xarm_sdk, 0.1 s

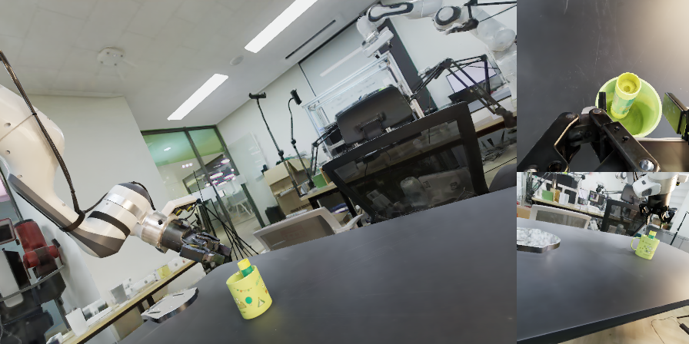R 617 57 136, 32 -63 -71, -89 -46 1, 59. Camera 179 -490 261, 80 60 5, 55 -71 -44
arm.set_servo_cartesian([616.7, 56.9, 136.3, 179.1, -45.1, -61.9])
arm.set_gripper_position(562)

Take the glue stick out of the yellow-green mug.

arm.set_servo_cartesian([627.9, 32.3, 106.2, 179.8, -44.8, -63.1])
arm.set_gripper_position(559)
